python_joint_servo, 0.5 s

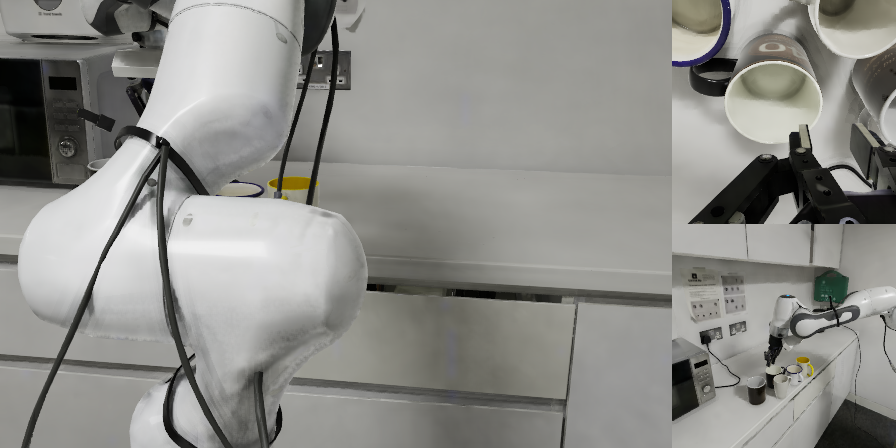R joints -2 40 34 -71 -25 120 25, 745 282 152, 24 8 -97, -15 99 5, 34. Camera -537 -186 435, 94 14 -31, 15 -99 0
arm.servo_j([-0.037, 0.700, 0.596, -1.239, -0.442, 2.090, 0.429])
arm.gripper.move(0.034)

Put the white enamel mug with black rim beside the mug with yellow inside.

arm.servo_j([-0.070, 0.416, 0.446, -1.597, -0.349, 2.058, 1.235])
arm.gripper.move(0.035)
